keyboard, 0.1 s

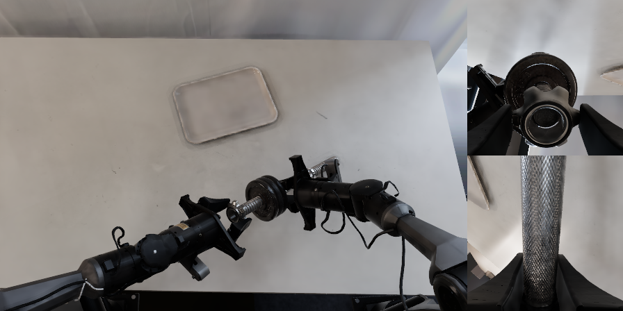R 96 821 278, -66 69 31, 22 57 -79, 24. L -4 756 205, 65 59 49, -69 18 70, 55. Camera 930, -1 91 41, 100 1 0

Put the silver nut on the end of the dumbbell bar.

R> x24 L> d1 f1 w1 x17
